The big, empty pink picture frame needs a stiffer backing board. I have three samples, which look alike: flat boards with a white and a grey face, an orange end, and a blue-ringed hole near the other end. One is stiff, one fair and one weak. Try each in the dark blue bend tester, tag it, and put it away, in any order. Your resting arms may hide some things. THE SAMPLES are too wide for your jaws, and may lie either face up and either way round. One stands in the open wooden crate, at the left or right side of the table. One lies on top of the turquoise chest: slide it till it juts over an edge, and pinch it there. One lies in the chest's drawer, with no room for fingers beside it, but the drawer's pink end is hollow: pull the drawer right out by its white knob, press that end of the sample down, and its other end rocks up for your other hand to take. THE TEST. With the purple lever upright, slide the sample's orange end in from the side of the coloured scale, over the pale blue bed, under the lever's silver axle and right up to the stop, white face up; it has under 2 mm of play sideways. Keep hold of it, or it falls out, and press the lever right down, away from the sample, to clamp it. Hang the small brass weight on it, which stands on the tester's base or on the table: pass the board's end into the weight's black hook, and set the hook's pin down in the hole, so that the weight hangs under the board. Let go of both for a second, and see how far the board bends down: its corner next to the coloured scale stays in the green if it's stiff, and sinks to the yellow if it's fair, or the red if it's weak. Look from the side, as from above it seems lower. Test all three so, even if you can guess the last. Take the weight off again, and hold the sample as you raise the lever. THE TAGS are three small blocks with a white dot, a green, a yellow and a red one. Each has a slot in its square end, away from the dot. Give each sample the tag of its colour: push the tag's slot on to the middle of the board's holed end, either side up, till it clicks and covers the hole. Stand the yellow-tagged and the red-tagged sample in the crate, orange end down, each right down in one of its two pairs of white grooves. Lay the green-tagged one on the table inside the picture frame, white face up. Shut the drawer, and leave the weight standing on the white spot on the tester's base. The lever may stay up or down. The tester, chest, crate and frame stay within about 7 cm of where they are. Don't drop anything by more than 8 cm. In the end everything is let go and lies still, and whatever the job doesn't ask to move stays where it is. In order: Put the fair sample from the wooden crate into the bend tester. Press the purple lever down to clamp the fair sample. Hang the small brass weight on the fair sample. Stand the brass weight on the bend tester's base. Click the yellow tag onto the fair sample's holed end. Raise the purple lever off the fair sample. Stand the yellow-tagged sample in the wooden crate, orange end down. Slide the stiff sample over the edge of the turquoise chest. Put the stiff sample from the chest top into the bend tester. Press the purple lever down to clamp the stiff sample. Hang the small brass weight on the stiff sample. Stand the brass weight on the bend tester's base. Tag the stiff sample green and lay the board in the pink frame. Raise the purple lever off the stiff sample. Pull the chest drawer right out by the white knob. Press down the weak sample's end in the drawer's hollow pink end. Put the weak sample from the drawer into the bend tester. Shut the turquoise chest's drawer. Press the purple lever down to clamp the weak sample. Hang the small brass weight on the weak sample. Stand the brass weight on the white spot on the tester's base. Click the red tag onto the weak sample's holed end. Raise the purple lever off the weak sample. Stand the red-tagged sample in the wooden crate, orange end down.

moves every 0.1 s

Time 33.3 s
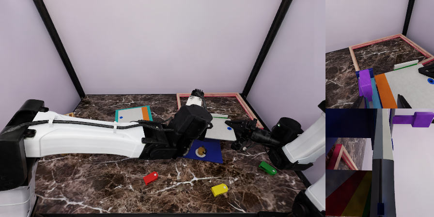C540 R568608354419500559499400500005 L531586344538529588592500460040

R504494496 L490501508502494502500
R503493498 L493504507501495502500
R502495499 L495504505500497502500
R502498500 L498505503
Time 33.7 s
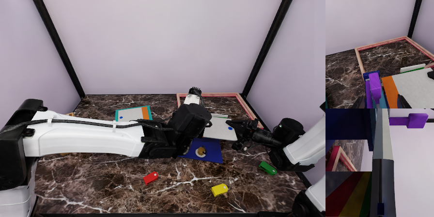C540 R568606353420499559501400500005 L528585346534527590593502464040

R502499500 L500505502
R502500500 L501505500
L502505499
L502505499
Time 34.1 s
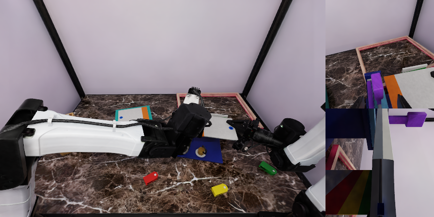C540 R568606353420498560502400499005 L528585346533528590594502465040

L502504499
L502503500
L502503500
L503502500
